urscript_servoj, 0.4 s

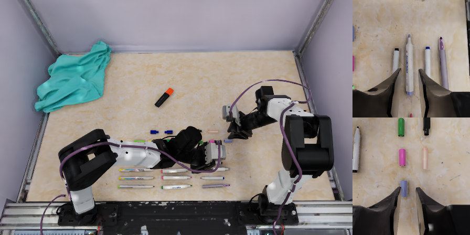R joints -1 97 56 -47 -49 -91, 285 -204 55, 2 76 -65, 100 -1 2, 24. L joints -62 106 54 13 22 17, 161 -126 53, -1 -82 -57, -100 1 0, 24. Camera -156 -26 969, 49 2 -87, 0 -100 -3
servoj([-0.0154, 1.6964, 0.9690, -0.8204, -0.8595, -1.5892]) # right
rq_move(185) # right
servoj([-1.0885, 1.8490, 0.9472, 0.2334, 0.3810, 0.2987]) # left
rq_move(186) # left

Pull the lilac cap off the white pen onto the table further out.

servoj([-0.0970, 1.3319, 0.8139, -0.8567, -0.8056, -1.3352]) # right
servoj([-0.9628, 1.4754, 0.7573, 0.0242, 0.3745, 0.3061]) # left
rq_move(183) # left
